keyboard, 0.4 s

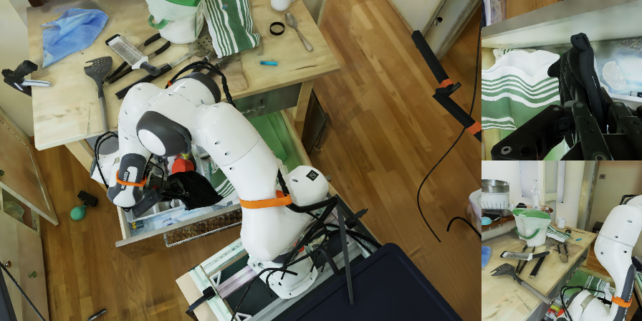R -198 1266 496, 72 70 -1, -68 69 -23, 18. Camera 1040, 0 89 45, 100 0 0

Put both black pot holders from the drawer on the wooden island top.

> x18
